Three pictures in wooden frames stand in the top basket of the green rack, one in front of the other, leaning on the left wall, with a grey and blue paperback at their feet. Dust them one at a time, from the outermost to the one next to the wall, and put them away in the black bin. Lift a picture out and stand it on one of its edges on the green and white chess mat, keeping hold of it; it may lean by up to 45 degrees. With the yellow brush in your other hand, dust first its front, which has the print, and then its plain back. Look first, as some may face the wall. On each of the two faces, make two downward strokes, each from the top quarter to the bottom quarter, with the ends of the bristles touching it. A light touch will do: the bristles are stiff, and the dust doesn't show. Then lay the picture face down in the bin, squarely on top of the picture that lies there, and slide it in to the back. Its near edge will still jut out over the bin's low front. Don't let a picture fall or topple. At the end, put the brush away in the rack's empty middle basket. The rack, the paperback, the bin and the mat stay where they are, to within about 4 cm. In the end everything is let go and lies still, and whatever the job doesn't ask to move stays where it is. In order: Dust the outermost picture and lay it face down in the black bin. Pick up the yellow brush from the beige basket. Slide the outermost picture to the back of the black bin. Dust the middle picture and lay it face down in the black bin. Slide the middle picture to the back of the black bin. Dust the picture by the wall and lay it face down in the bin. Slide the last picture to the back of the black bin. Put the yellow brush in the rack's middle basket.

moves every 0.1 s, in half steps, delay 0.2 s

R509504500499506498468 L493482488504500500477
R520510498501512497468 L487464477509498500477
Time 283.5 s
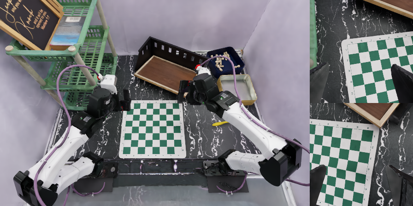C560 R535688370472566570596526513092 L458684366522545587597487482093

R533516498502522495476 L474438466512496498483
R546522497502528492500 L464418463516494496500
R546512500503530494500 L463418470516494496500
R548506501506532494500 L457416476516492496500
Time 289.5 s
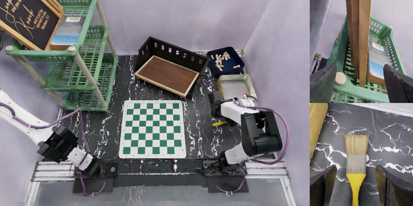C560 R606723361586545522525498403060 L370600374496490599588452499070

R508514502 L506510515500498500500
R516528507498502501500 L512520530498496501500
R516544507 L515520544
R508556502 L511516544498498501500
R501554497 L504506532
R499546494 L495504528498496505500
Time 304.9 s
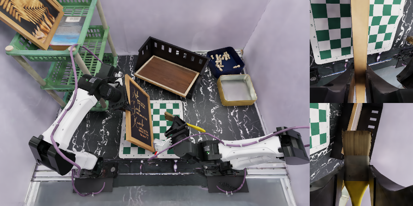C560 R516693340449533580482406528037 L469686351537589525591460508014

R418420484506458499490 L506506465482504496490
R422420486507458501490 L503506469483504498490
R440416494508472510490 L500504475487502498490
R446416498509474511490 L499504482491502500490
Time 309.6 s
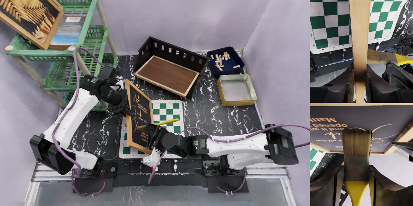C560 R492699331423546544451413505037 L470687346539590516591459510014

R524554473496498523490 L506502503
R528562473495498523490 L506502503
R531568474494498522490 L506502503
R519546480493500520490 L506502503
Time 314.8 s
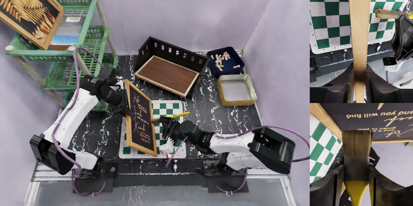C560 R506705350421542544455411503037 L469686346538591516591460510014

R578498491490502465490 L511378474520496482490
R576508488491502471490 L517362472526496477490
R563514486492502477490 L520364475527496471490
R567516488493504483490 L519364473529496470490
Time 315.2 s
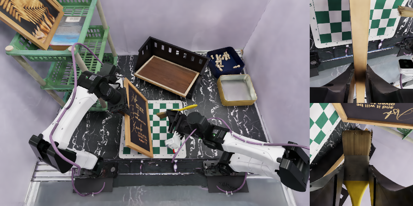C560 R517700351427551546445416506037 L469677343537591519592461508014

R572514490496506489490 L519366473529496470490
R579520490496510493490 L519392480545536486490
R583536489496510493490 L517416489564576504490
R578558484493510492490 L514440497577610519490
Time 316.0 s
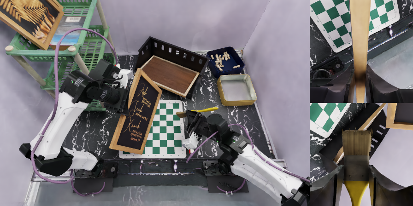C560 R540702352436549559446416511037 L470664337540588526576484437014

R532550483488498500490 L514450525595646532490
R515542482488494500490 L514448525597646531490
R505534484487492501490 L512448521597646531490
R484522484488486502490 L512448521597646531490
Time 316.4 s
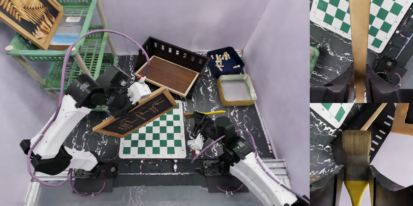C560 R546706352438549561448416514037 L470664338539588526525517405014

R472514483486484503490 L518444524598648528490
R456498483487480505490 L524442528598648528490
R445480483488476507490 L529442527598650528490
R426452482490472510490 L533456530567614513490
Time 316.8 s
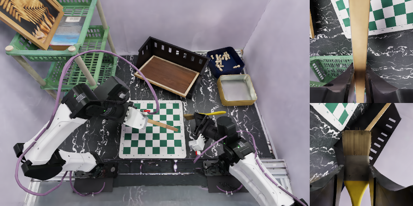C560 R545708351435552556447417516037 L468665337538589526452543423014

R413428484493470516490 L534472529538576502490
R430436489495478516490 L534472529520542491490
R431440488495480516490 L534494525502526487490
R430444484493478516490 L531508519491518487490
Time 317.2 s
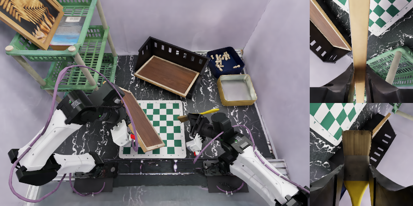C560 R534702349427553544447416512037 L468667339536590524418543462014

R429444482493478516490 L529510516488514486490
R420436483493476516490 L530516518483512489490
R419436481494476517490 L531520515481512490490
R423438481493476516490 L530516513482510487490
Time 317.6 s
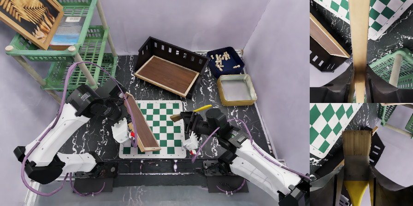C560 R525697347421551534449415509037 L468674342532594514415535460014

R418436479494474517490 L535516513483508489490
R419438478493476516490 L536512512487508489490
R426444477493476516490 L538504511489506488490
R432442476494478515490 L535500510492504486490
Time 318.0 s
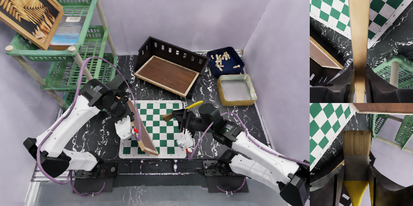C560 R514691345416550524450413507037 L469681344527596504413526458014

R443448479494480515490 L532498508491504487490
R447454479495482512490 L530498504491504489490
R453460480495484512490 L527498503491504489490
R464466481494488510490 L527500503491504489490
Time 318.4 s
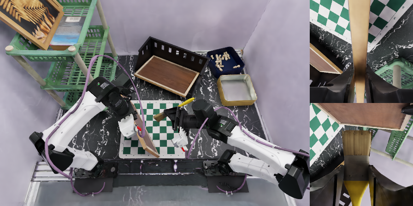C560 R507687344413547517453412504037 L471682345526596502413525458014

R467468482494488510490 L527502503491504489490
R470468482496488509490 L527504503490504490490
R468468483496488509490 L528508505490504490490
R468470483496488509490 L528510505488504491490
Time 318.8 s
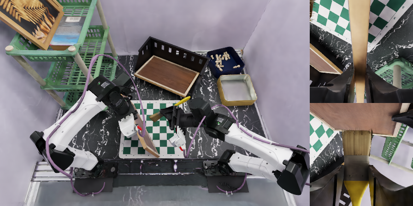C560 R504685344412546514454411503037 L471682345526596502413525458014

R470470482496488509490 L528510505488504491490
R471470481496490509490 L528510505488504491490
R477472483495492507490 L528510505488504491490
R480474484497492506490 L527510503490504490490
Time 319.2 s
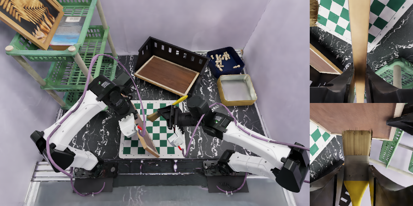C560 R502684343411545511455411502037 L471682345526597501413524458014

R483478486497494506490 L527510503490504490490
R486482487497494506490 L525510504490504490490
R488484486496494505490 L525510504490504490490
R488484486496494505490 L527510503490504490490
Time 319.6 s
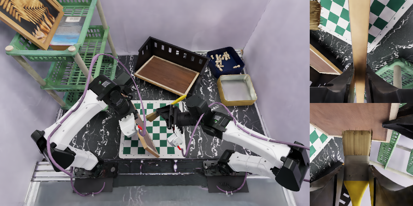C560 R501683343411544510456410502037 L471682345526597501413524458014

R489484488496496505490 L527510503490504490490
R492488490 L525510504490504490490
R497496495 L525510504490504490490
L527510503490504490490
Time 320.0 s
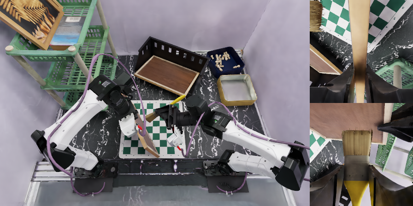C560 R500681341410542507458409502037 L471682345526597501413524458014

L525510504490504490490
L525510504490504490490
L525510504490504490490
R471500509502502508490 L520510503493502492490
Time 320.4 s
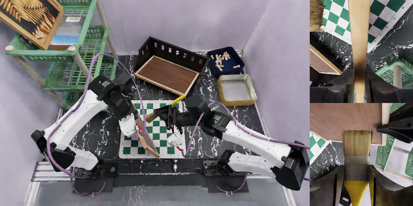C560 R499681341410542507458409503037 L471682345526597501413524458014

R442504514503504514490 L513510502495502496490
R432506517502506517490 L510510501
R446504502504506516490 L511514503494502497490
R468496488506504515490 L511514503494502497490
R490502485508504514490 L511514503494502497490
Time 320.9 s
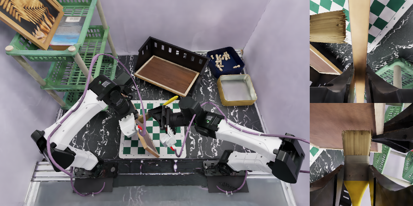C560 R489681341407536506464407502037 L471682345526597501412524458014

R499514487510500515490 L514514504494502497490
R509542484510498515490 L514514504494502497490
R517568481509496513490 L515514506494502497490
R517568481506496506490 L515514506494502497490
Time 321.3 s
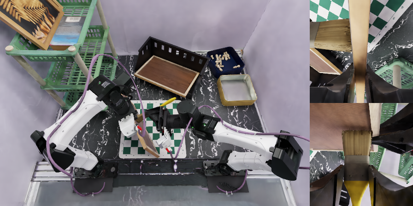C560 R489683340405529510471404499037 L471682345526597501412524458014

R523578480505496504490 L515514506494502497490
R524582482505496504490 L516512505495502496490
R524584482 L516512505495502496490
R527588483503496505490 L516512505495502496490
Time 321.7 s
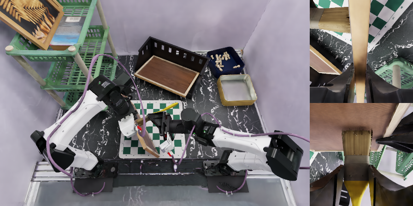C560 R492691339403523511476403495037 L470682345525597501412523458014

R526582481502496512490 L516512507494500494490
R531600478498496508490 L516512507494500494490
R535612476489496501490 L517512506494500494490
R536608473485494497490 L520512507494502494490
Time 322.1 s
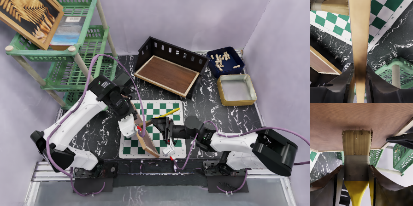C560 R495701338402516513483402493037 L470682345525597501412523458015

R535606472482494492490 L520512507494500494490
R533612468477494483490 L520512507494500494490
R533616468474494478490 L522512506493500492490
R528594468477492479490 L522512506493500492490
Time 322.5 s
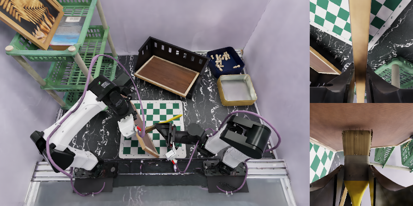C560 R498712338402516514483402497037 L470682345524597501412522459015

R541570479478490480490 L521512509493500492490
R552546487480488481490 L522512506493500492490
R541512505483490482490 L522512506493500492490
R522478522490492482490 L522512506493500492490
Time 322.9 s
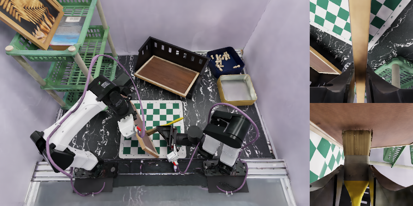C560 R501719337403521511479402502037 L470682345524597502412523459015

R504464528496494484490 L522512506493500492490
R492468534494496481490 L521512505493500492490
R493494536487498473490 L519512505493500495490
R496508534486500471490 L519512505493500495490
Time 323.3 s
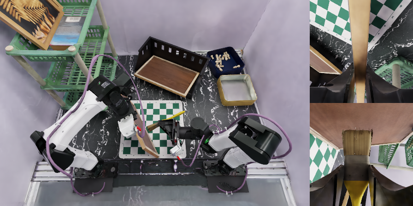C560 R500705343402517508483401499037 L470682345525597502412523459014

R494494538490500474490 L519512505493500495490
R489480538493500479490 L519512505494500494490
R488476536494500481490 L519510505494500494490
R482468537498502483490 L519512505494500494490
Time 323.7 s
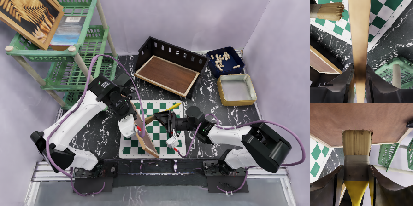C560 R496699349403525507475403502037 L470682345525597502412523459014

R479468537498502483490 L517512506493498495490
R478474535498502483490 L517512506493498495490
R473478538497502481490 L517512506493498495490
R468484538496504480490 L517512506493500495490
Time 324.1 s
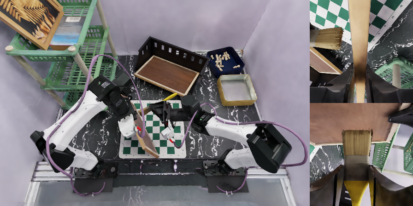C560 R490686355404526506474403500037 L470682345525597502412523459014

R470486537496504480490 L517512506493500495490
R466490530498506483490 L517512506494500494490
R464498522498508485490 L519510505494500494490
R467514498499506487490 L519510505494500494490
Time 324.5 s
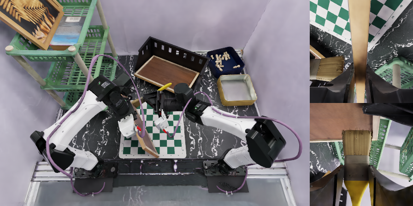C560 R484679361404528506472404500037 L470682345525597502412523459014

R476520481500502491490 L519512505493500495490
R495532482503502496490 L517512506493498495490
R508536493505504502490 L517512506493498495490
R518566492505504502490 L519510505493500492490
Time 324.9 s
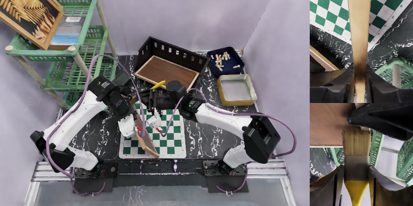C560 R478678359405529506471404498037 L470682345524597502412523459014

R527592487 L519510505493500492490
R525588488502502499490 L519512505493500492490
R528592489 L522512506493500492490
R528594489 L522512506493500492490
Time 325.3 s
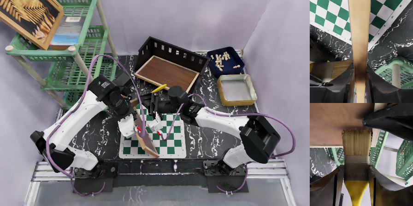C560 R481686358404527508473404496037 L470683345524597502412523459015

R530602488 L522512506493500492490
R536618487498500496490 L522512506493500492490
R537620484498498501490 L522512506493500492490
R530594484 L522510506493500492490
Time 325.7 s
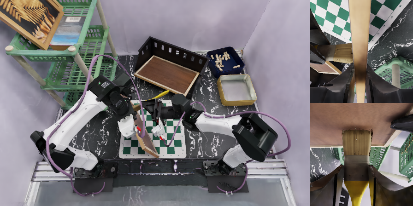C560 R484695358404524510475403494037 L470683345524597502412522459015

R529592482491498500490 L523510508493500492490
R528584476487496501490 L523510508493500492490
R531594474484496500490 L523510508493500492490
R536616471476498493490 L523510508493500492490
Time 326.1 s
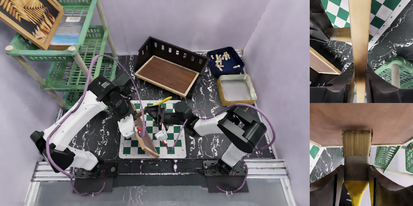C560 R487706357403520512479402494037 L470683345524597501412522459015

R535622469473498488490 L522510506493500492490
R530598467474496487490 L523510508493500492490
R539564476480494481490 L523508508495500491490
R551538485485492476490 L524510507493500492490
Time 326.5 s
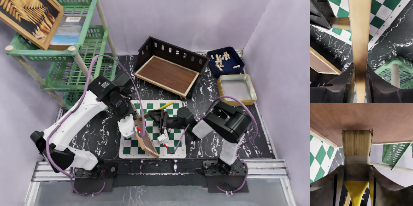C560 R490716357403520513479402499037 L470683345524597501412522459015

R562508496489490472490 L522508506493500492490
R567478506495492471490 L523510508493500492490
R568464515500494468490 L522510506493500492490
R575476511495498471490 L523496508495500491490
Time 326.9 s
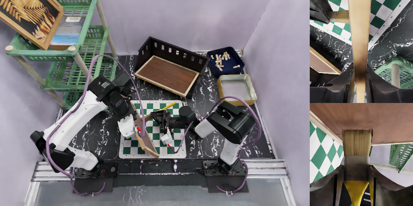C560 R496712358404527509473404500037 L470683345524597502412522459015

R587500504487504473490 L525482509495500491490
R596526492479508475490 L526472511495500491490
R601540485473512481490 L526460513499498487490
R603542480470516487490 L518450513505494481490
